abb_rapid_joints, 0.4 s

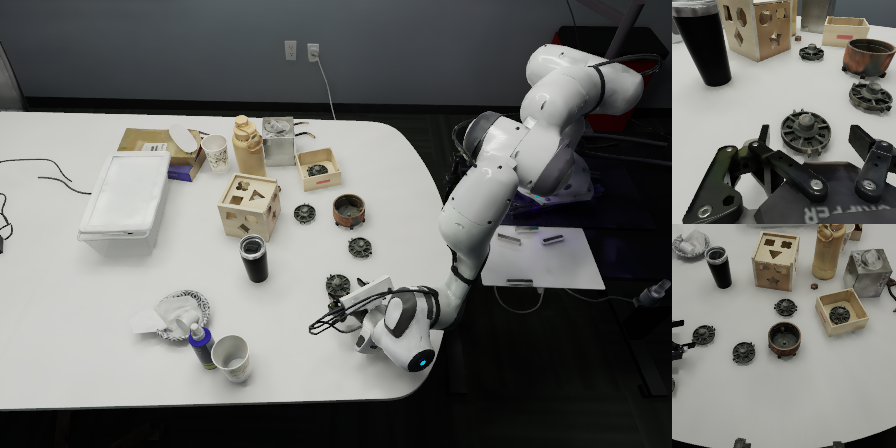R joints 54 78 -6 -72 -60 105 -33, 540 301 48, 51 -76 -40, -83 -55 0, 88. Camera 533 977 1140, 3 -64 -77, -100 -4 0
MoveAbsJ [53.6,77.7,-5.7,-72.3,-59.7,104.7,-32.5], vmax, fine, tool0;
g_MoveTo 87.6;

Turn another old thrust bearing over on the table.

MoveAbsJ [53.1,77.9,-5.2,-71.9,-59.1,104.2,-33.0], vmax, fine, tool0;
